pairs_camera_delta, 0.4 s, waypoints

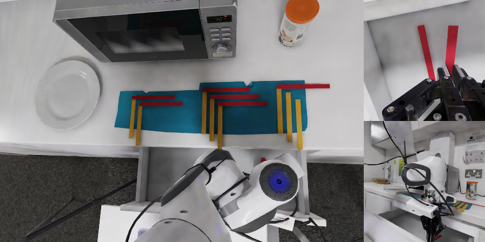R 245 190 776, 20 23 95, -95 -17 25, 11. Camera 714, -20 -21 -96

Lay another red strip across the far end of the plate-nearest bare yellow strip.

position x=-27 y=-35 z=-139 rotation rx=+8.1 ry=+7.5 rz=+35.1 grip=-11
